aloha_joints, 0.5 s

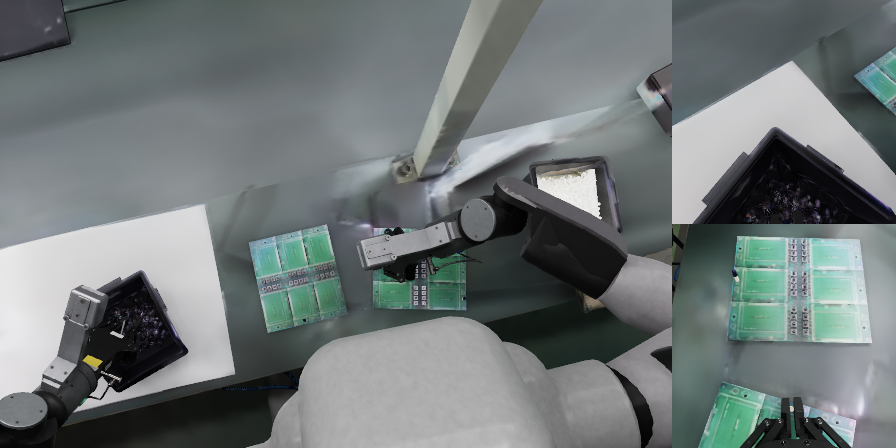R joints 2 48 -40 -118 -5 34 54, 240 -49 16, 0 57 -82, 100 0 0, 3. L joints 63 40 -38 -120 -18 25 -45, 235 365 45, 46 -33 -82, -58 -81 0, 14. Camera 113 54 1093, 19 -5 -98, -24 -97 0
[1.105, 0.697, -0.657, -2.089, -0.311, 0.434, -0.778, 0.20, 0.043, 0.831, -0.695, -2.067, -0.083, 0.589, 0.946, 0.04]

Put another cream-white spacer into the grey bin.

[1.120, 0.695, -0.699, -2.124, -0.324, 0.464, -0.796, 0.22, 0.045, 0.833, -0.692, -2.077, -0.081, 0.597, 0.950, 0.00]
